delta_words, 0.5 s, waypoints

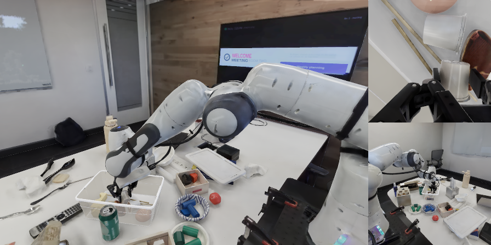R -251 612 663, -3 100 3, -73 0 -68, 44. Camera 657, 1 35 94, 100 -3 0

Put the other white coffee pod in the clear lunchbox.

R left 6 up 4 away 1 tipnear 1 open 10
